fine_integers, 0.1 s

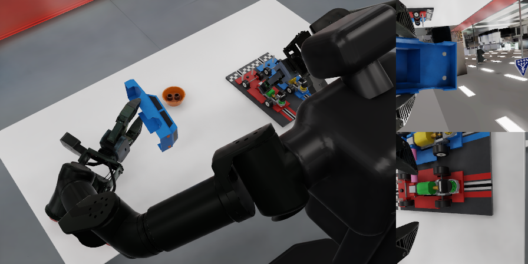R 440 -229 74, 41 7 -91, -3 100 6, 73. L 503 188 215, 41 -90 17, -17 10 98, 80. Camera -280 566 1170, 51 -36 -78, -59 -81 -1
43980,-22902,7422,-212,27189,936,7346,50292,18832,21532,14025,2204,4528,7999

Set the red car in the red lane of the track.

44168,-20062,9565,27,27147,2113,8396,50066,15925,21707,13651,3117,3987,6808
